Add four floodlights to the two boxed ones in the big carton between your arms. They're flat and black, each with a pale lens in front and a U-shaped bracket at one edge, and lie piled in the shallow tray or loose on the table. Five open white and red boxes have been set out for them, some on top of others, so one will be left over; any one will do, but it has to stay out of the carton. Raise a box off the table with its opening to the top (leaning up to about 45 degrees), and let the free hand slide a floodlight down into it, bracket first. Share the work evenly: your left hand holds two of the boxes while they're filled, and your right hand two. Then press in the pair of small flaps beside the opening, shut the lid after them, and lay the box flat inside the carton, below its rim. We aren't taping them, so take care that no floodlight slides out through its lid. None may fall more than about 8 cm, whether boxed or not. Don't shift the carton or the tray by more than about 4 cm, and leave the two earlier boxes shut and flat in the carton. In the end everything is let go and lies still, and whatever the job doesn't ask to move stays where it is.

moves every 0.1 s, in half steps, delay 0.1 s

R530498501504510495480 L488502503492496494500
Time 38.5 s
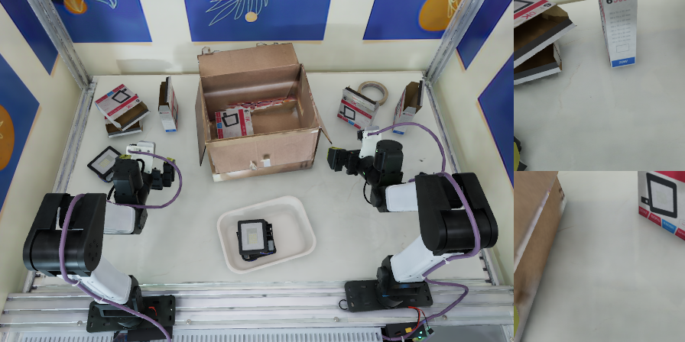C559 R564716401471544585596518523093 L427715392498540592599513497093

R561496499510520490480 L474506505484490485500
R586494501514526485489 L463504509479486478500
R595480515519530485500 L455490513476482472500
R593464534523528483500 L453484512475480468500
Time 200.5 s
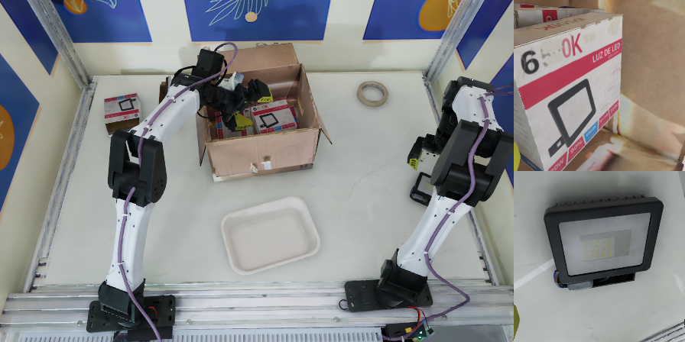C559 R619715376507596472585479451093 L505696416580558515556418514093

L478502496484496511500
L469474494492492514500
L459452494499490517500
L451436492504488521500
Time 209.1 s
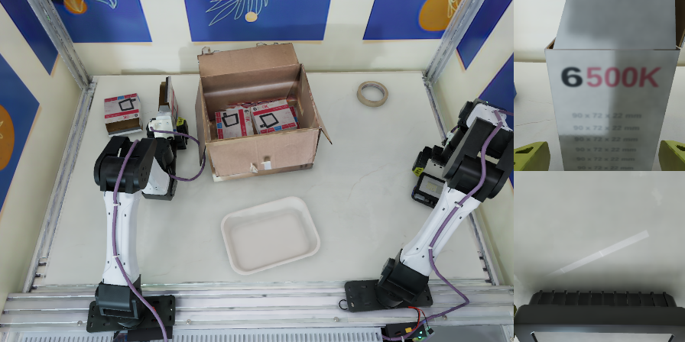C559 R627733380490598482588500453093 L433724433492505600600499508059

hold
hold
hold
hold
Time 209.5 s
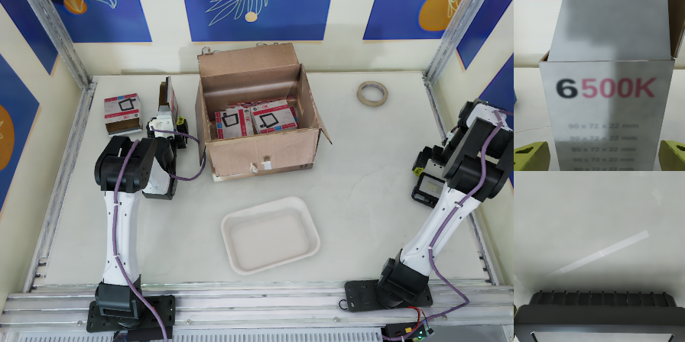C559 R627733380490598482588500453093 L433723434492504600600500508059

hold
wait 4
R498500499497500500479 L500500500498500499470
R498500499500500500479 L500500500500500500470
R498500499500500500483 L500500500500500500485
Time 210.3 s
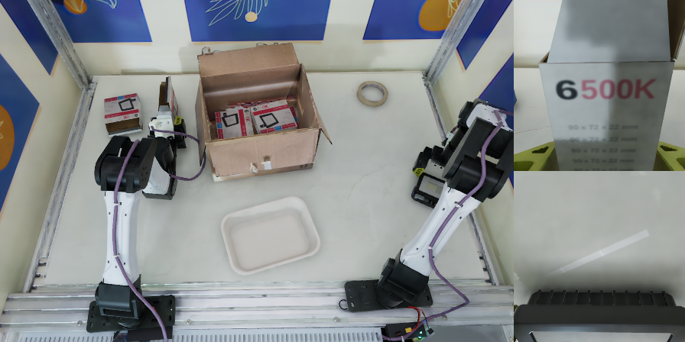C559 R626733380490598482588500453090 L433723434492504600600500508041

R500500497500500500483 L500500500500500500492
R498500499500500500483 L500500500500500500492
L500500500500500500492
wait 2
R498472496 L498496499497500500490
R496444495 L500492497
R480420497499498502490 L499488494493500499490
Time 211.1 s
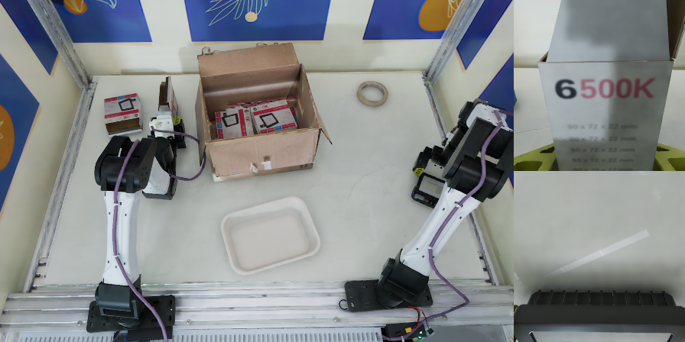C559 R626732379490598481588500453090 L433723434492504600600500508037

R466398504 L499486492490500500490
R458380518508496499490 L499482489487500500490
R461386521512496497490 L498482486487500500490
R449396516514494498490 L474468478484494498490
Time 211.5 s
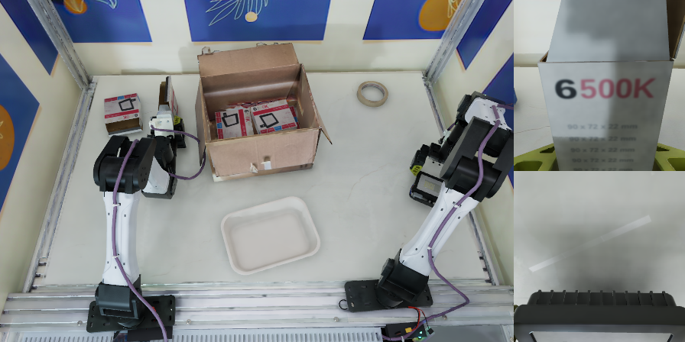C559 R621726378487596477589501455090 L433723434492506599600501508037

R438412508514492501490 L453454469481488495490
R425420505514490501490 L433440463479482494490
R440434502513494503490 L446448471485486493490
R441438505516494502490 L452462460482486494490
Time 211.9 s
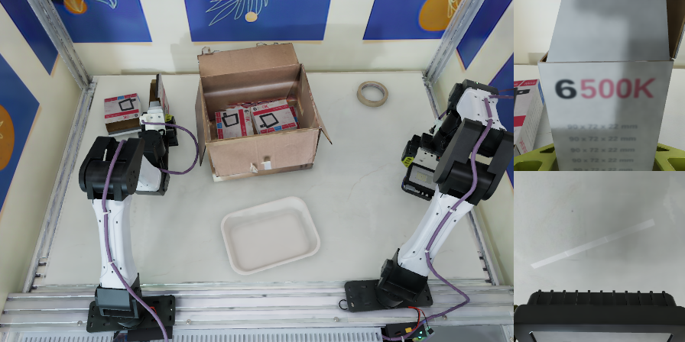C559 R612717380487597479591504460090 L427716431486512598599501514037

R440440509522494502490 L453480446478486493490
R430438512524490501490 L444482431473482492490
R438440518527492501490 L450474444481484492490
R438438521530492503490 L455472434482484494490
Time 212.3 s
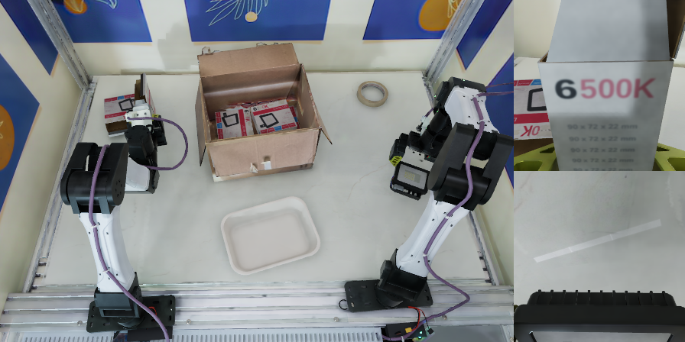C559 R602713379485597481593508465090 L419711425479519596598501521037

R438438518531494506490 L462482422478484493490
R429436516532492507490 L460490405473482492490
R437440519531492506490 L465488422479484491490
R435436518534494509490 L471494417481484492490
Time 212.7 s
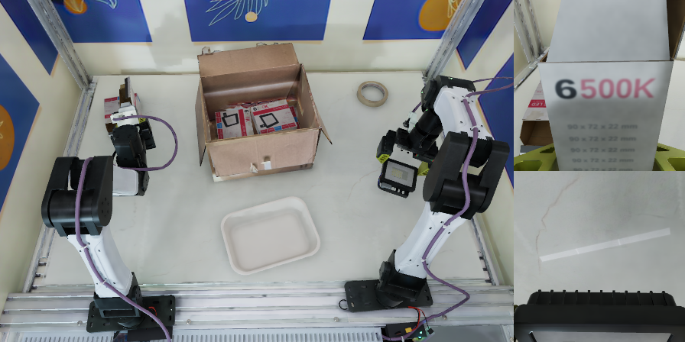C559 R592708378482597487595513470090 L413706416473526593596501528037

R437432517535494510490 L481506407476484492490
R429426513537494514490 L485512389473484492490
R439430516536494513490 L487506406478486493490
R438428518537494514490 L503508408479488494490
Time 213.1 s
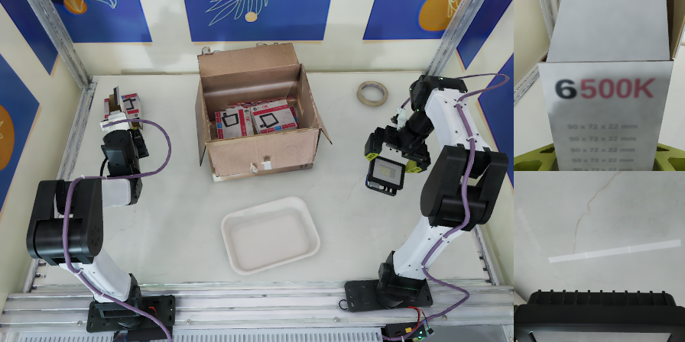C559 R582702377478597494595520476090 L410703404467534588594502534037

R437426517539494515490 L518518405476492494490
R428420515541492516490 L532524393474494495490
R438424518539494515490 L534522410478496496490
R437420519541494516490 L540522412480498497490
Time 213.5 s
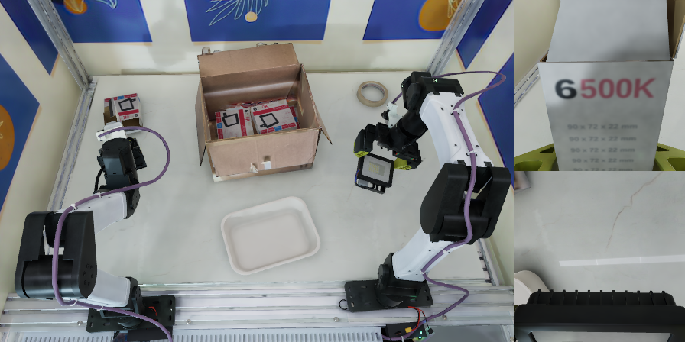C559 R572694375471596503594529484090 L412701392465540585593503537037

R434418522544494519490 L541528408478498498490
R426410524547492521490 L549528398478500498490
R439416523544494519490 L535524416483500499490
R439410529544494519490 L536524421484502501490
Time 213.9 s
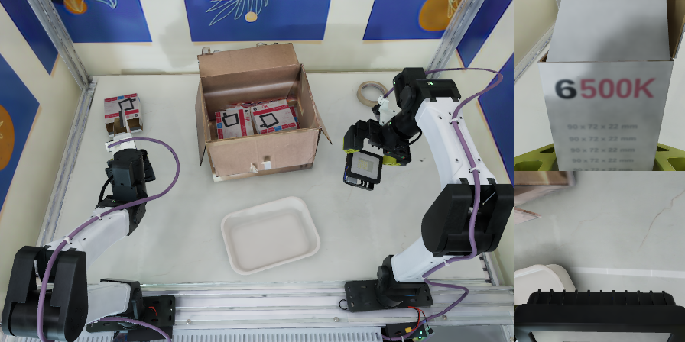C559 R564688374466594510593535490090 L419700383467543584594505535037

R437404532546494518490 L540528422485504503490
R428392538551492522490 L554526418485508503490
R438390538552494520490 L538522431488506503490
R435382541554494522490 L537520433489506504490
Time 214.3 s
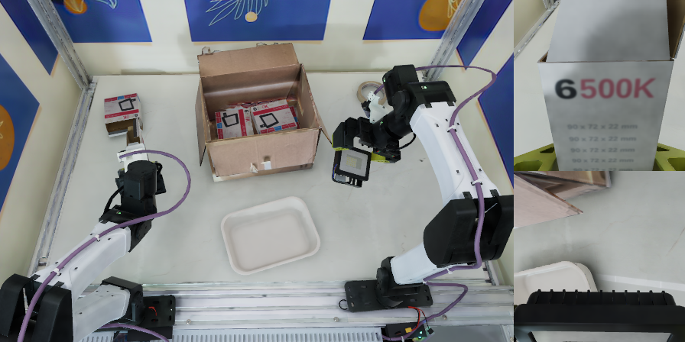C559 R556683374461591515592540496090 L428700375472545585596506528037

R430376542556492523490 L540522429491510505490
R418370540558490527490 L553520425492516507490
R431378537554492525490 L535518436494510505490
R430374534553492526490 L533516437494512505490
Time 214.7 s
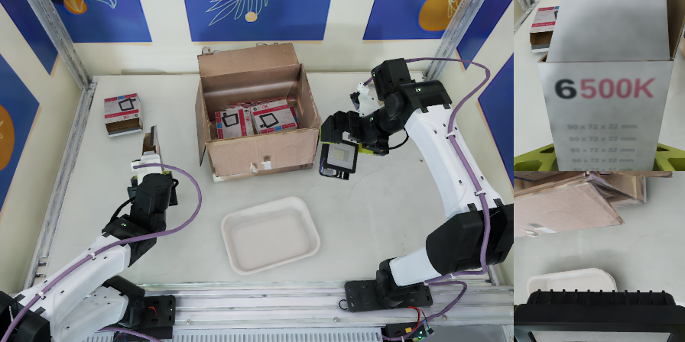C559 R546675375454586523589545506090 L440698367482544588598507517037

R427366532554492529490 L538516435495514506490
R415358531557490531490 L551512428498520506490
R434372530552492528490 L526518444498512506490
R455384528548496527490 L497524462495502506490
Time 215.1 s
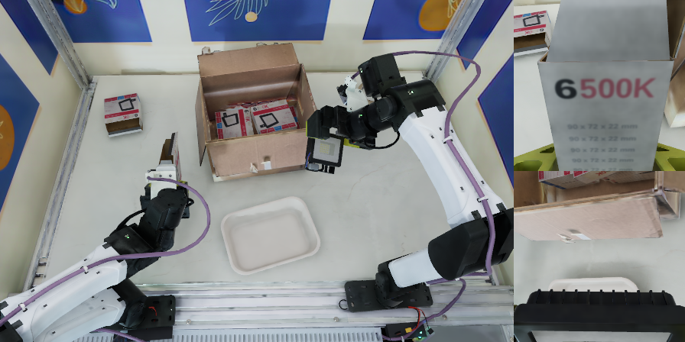C559 R538670375450582527586549513090 L450696361493542590600507505037

R464386527546498526490 L501516460496504505490
R456384524545496527490 L525504448500514503490
R447378519546492528490 L546492437504524501490
R454380520545494527490 L528494451502516501490
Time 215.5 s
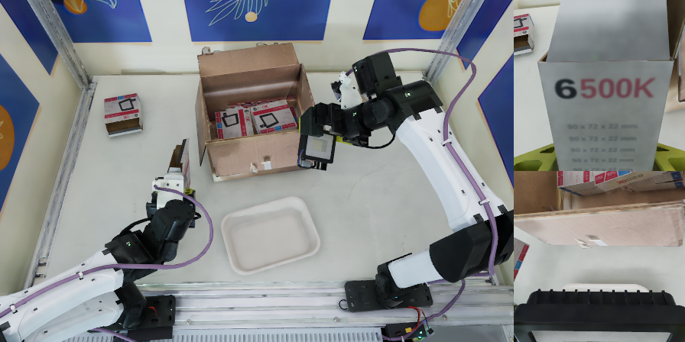C559 R534667375446579529584551516090 L456695356500541591600507497037

R454376520546494528490 L526492454503514500490
R451372520548494530490 L531486451502518497490
R447368519549494531490 L545476446505524494490
R449368516548494532490 L550472445506526489490
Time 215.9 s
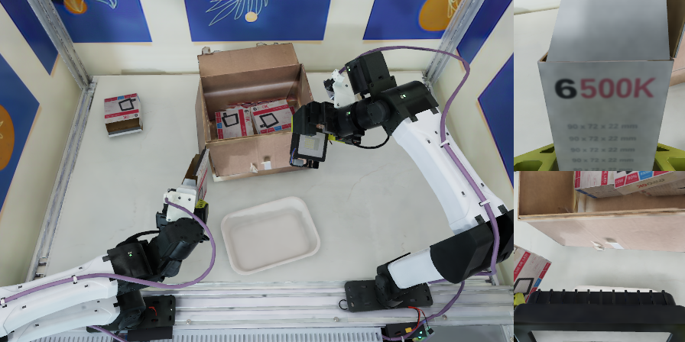C559 R528664375443576530582554520090 L466693347517539591598505480037

R453370514547494531490 L550474448504524488490
R456370514545496533490 L553478448503526487490
R456370511545494533490 L558480449499526484490
R456368511545496533490 L564480451498528483490
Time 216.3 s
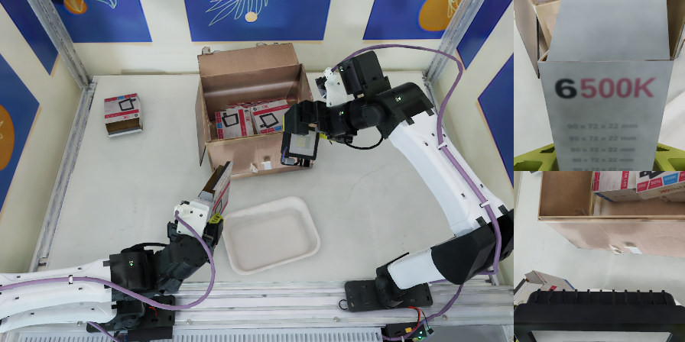C559 R524662374440573531580556523090 L475691339532537587594502465037

R459368511545496533490 L564480453495526481490
R460368509545496533490 L573484461492528481490
R461366511547496534490 L585486465489530479490
R461364511547496534490 L596486468489532479490
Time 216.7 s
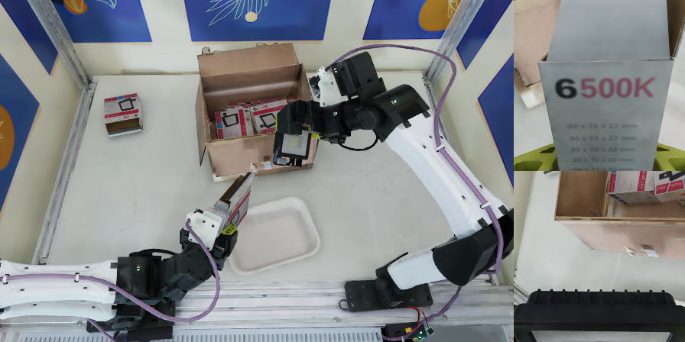C559 R519660373436571531577558526090 L485691334544537582588497453037

R467368513545496533490 L581484471490528480490
R474388508542498530490 L582482485492528478490
R479404504542498530490 L586480501491528475490
R478418498539496531490 L594482512490530477490
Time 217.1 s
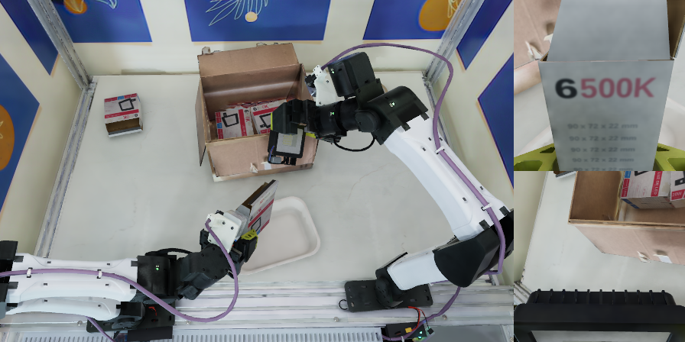C559 R517658372434567532575560529090 L497693332555539574582490444037

R480424500536496528490 L581480513492526478490
R478422508536496528490 L563464516496524479490
R479416511538496527490 L545454520499518482490
R480414510538496527490 L533454526499514484490
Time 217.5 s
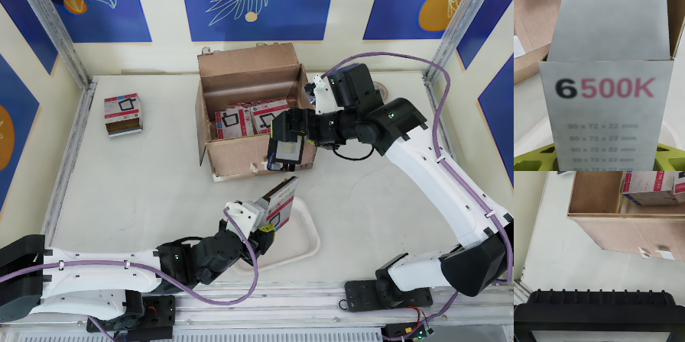C559 R516662370433567532574560530090 L507694336562539568577483439037

R480408510538496527490 L527460521500512487490
R480408510538496527490 L522470514500512490490
R481408511536498528490 L518474509501512493490
R481410511535498527490 L517474508501510493490
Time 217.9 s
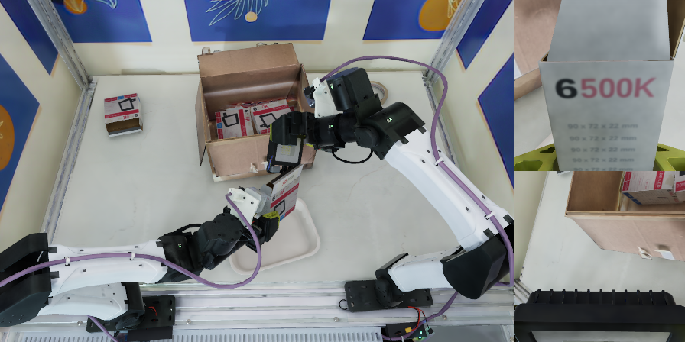C559 R516663370432566532573561530090 L509691342564537567576479438037

R481408511535498527490 L515472507502508494490
R481408511536496525490 L514470508503508492490
R481408511536496525490 L513472510502508494490
R481408511534496524490 L512476507502506494490
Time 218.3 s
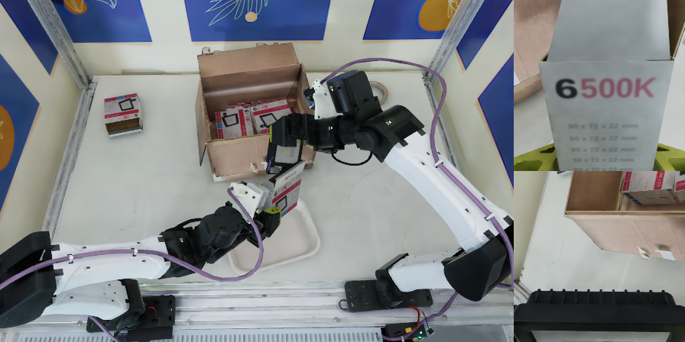C559 R516664370432565533573561530090 L510690344565537566575478437037

R481406511534496524490 L512476501502506494490
R481406511534496524490 L508480496502506494490
R481406511534496524490 L506480495502506494490
R481406511534496524490 L506480495502506494490
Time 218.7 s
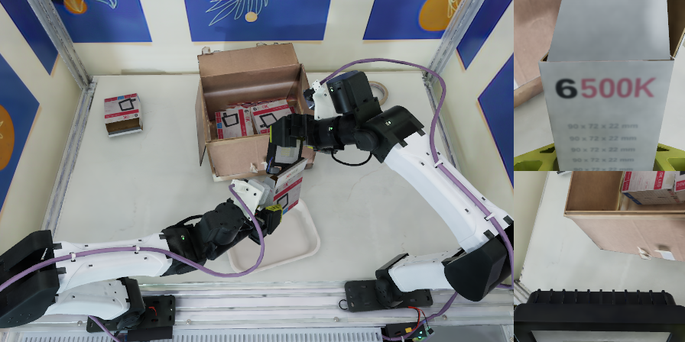C559 R516664370432565533573561531090 L511690345566537566575478437037

R483410512533498523490 L506480495502506494490
R485424513528498522490 L505482496502504494490
R485442516522498517490 L502482497
R487460517516500512490 L501484498
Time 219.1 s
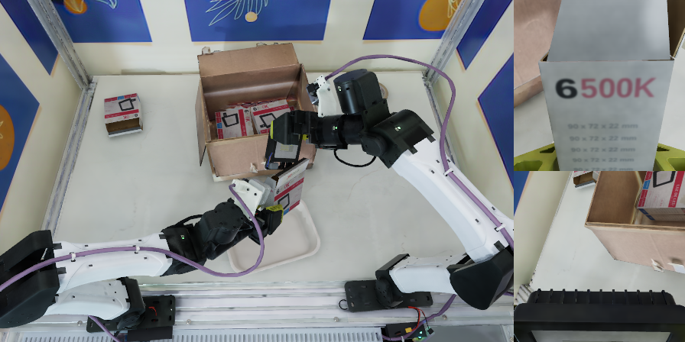C559 R515657369427557537568563537090 L511689345567537564573478436037

R491474515509500507490 L501486498
R494482511506500505490 L500488500
R497490508 L498492499
R498498506 L498496499
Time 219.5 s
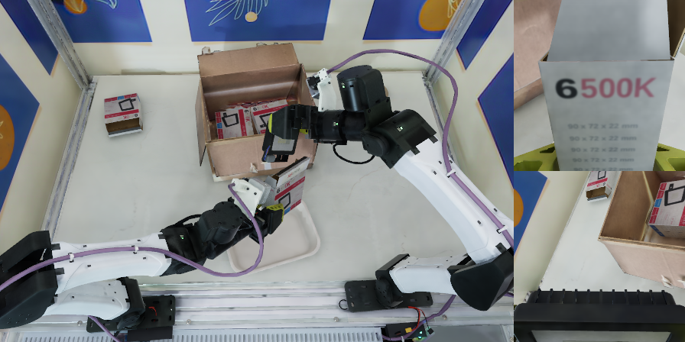C559 R514652371424552540565563542090 L512688344568535564573477435037

R499504504
R500506503
R500508503
R500510503
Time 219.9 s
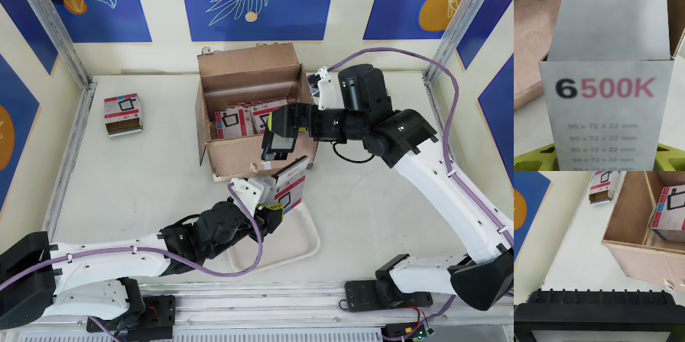C559 R514651371424551541565563542090 L512687344568534564573477435037

R500510503
R500508503
R502506501
R501504498
hold
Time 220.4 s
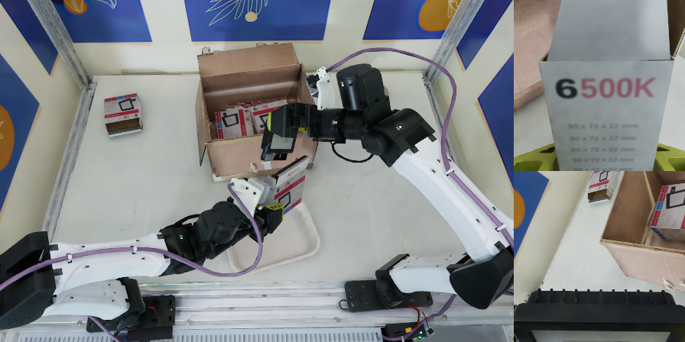C559 R513652371424551540565563542090 L512687344568534564573477435037

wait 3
R509508507504502498490
R516514515507504498490
R518524509507502498490
R519534505
R515526497504500498490 L500502500479492484490
R511506493507498501490 L500502500461482465490
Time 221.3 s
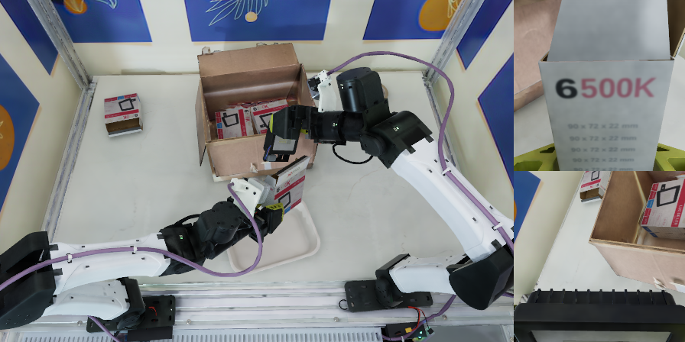C559 R515657373426553541567563539090 L512687344568534564573476436037

R503492492508498503490 L500502500444474449490
R499492489505498504490 L500502500434470441490
R499494489 L500502500449476455490
R500496490 L500502500466484471490
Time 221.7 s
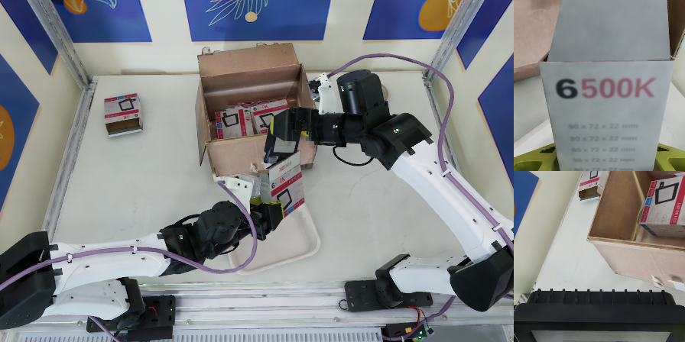C559 R515657372426553541567563540090 L512687344569534564571448452037

R501496493 L499502502508504509490
R501496493 L499502502542520540490
R503500492 L499502502542520540490
R503502492 L499502502529514531490
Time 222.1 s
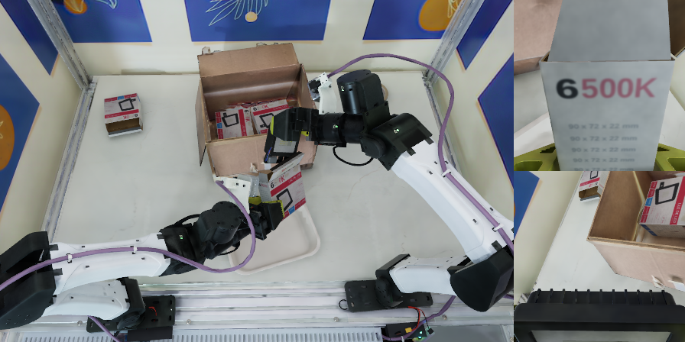C559 R515657372426553541567563540090 L512687344569534564572454448037

R505510494504500501490 L499502502515506517490
R505518496 L498502503508502509490
R508526496 L499502502505502506490
R511528496504500501490 L499502502504502505490
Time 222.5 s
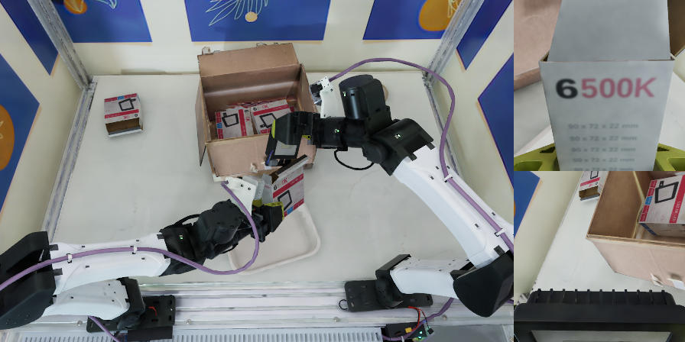C559 R516659371426552541567563540090 L512687344569534564572461443037

R511528493506500502490
R512528491506498502490
R512530491506498499490
R512534494506498499490
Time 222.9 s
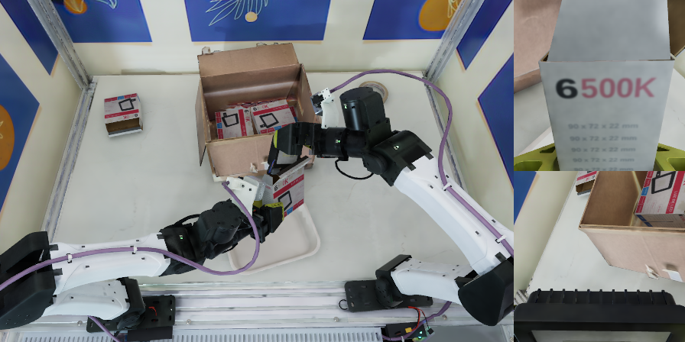C559 R517664369425552541566563541090 L512687344569534564572463442037

R514530498514496488490
R517526501520494478490
R510510500531490471490 L498498503
R504502495539488467490 L498498503
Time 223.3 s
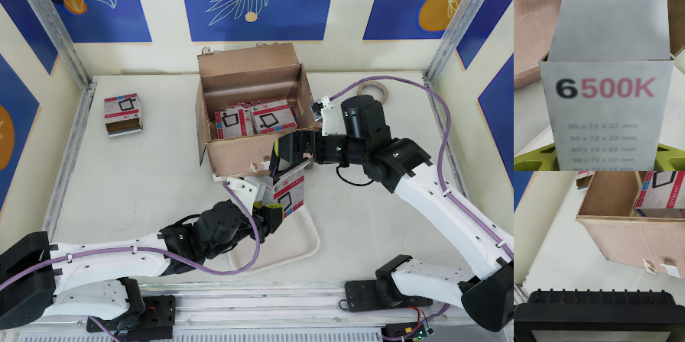C559 R517667367424552540565559548090 L512688344569535563572463442037

R503500492541490463490 L499496502
R502498491540492465490
R502494491533496470490 L499496502
R502490494527498475490
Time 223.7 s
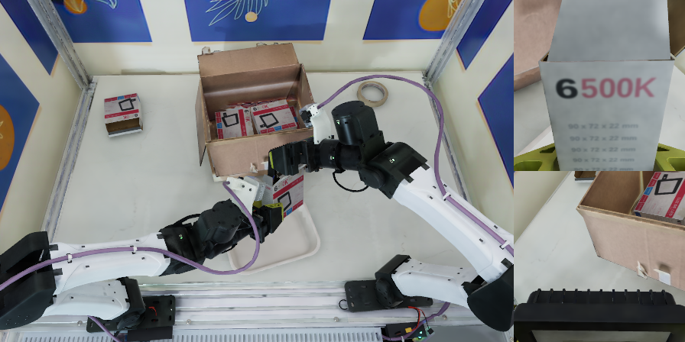C559 R515667364427554542567543560090 L512688344569536563572463442037

R504488495523500480490
R506484499521500483490
R507486501517502488490
R508490503511502493490
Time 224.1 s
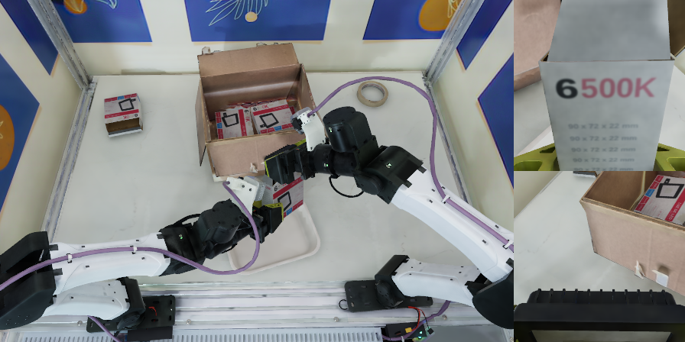C559 R513668362430556544567533566090 L512688344569535563572463442037

R508498506504504498490
R508500506501502498490
R506500505
R505500504
R505500504
R505500504
R505500504
R505500504
R505500504
R503500502
R504500501
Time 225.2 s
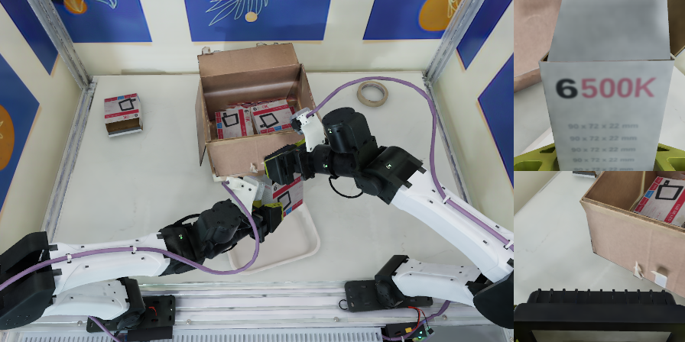C559 R513668362430556544568532566090 L512688344569535564573463442037

hold
hold
hold
hold
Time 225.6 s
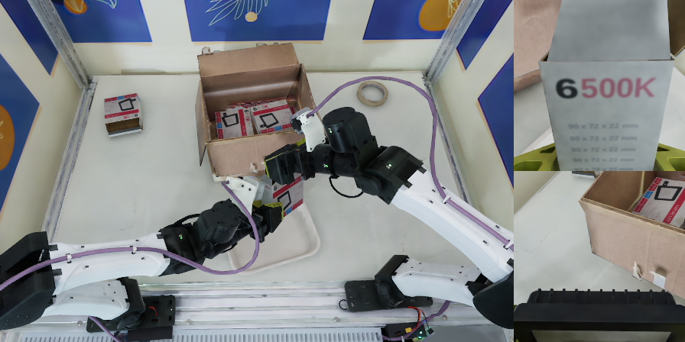C559 R513668362430556544568532567090 L512687344569535564573463442037

R503500500500502500514
hold
hold
R500504500
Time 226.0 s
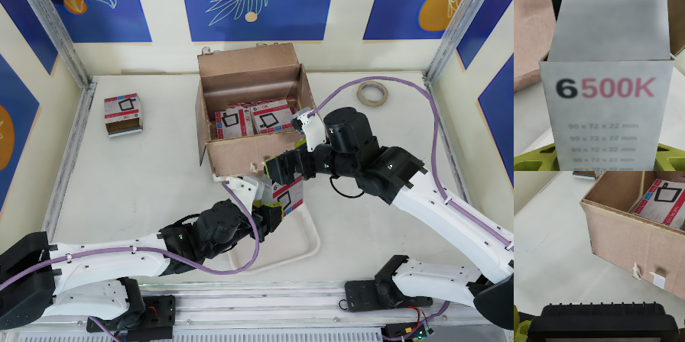C559 R513667362430555545567532567093 L511688344569535564573463442037

R511486509488496493500 L498498499504504505490
R520466513480492487500 L493494502509506507490
R517468511480492487500 L493494502511506509490
R512502484467482484500 L492496504518510516490
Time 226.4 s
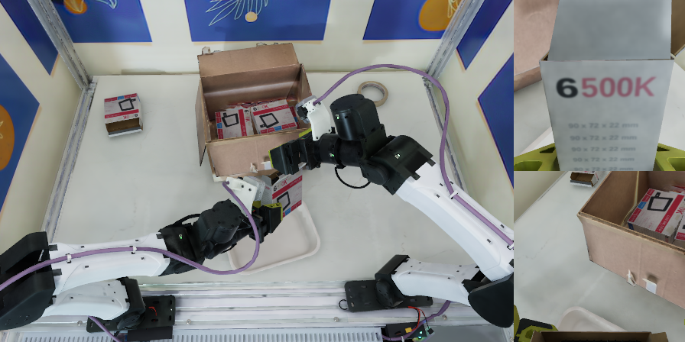C559 R516659366430555546569532565093 L511688344568536564573464442037

R512542459453476479500 L489500504522514524490
R514550455444472477500 L487504507528520532490
R514544453443472479500 L484504508532522537490
R514538450447470484460 L484502508535524540490
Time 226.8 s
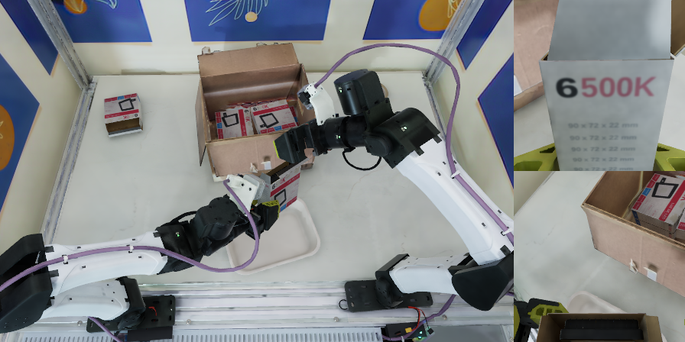C559 R518657365431565533566537565093 L509687347567536565574477437037

R515538448450470486460 L485504506537526541490
R515538448453472489476 L487504507537526541490
R512538449455472490500 L487504507537528541490
R508538451458474492500 L489504504533526539490
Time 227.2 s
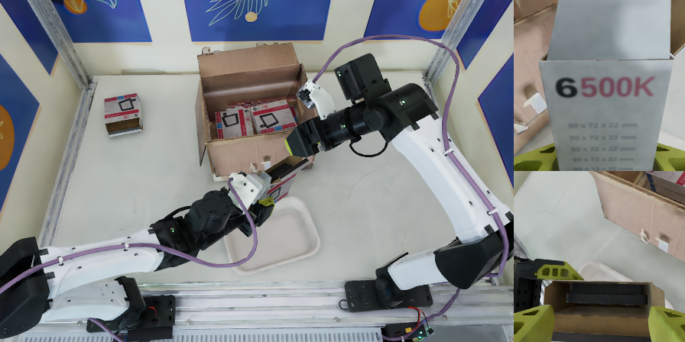C559 R520658363432572515562544565051 L506687350565537566570501429037

R507538452462476493500 L492502504531524535490
R507536455464478495500 L496500502528522529490
R504528462470484497500 L498500499521518522490
R502524468474486498500 L497498500518516519490
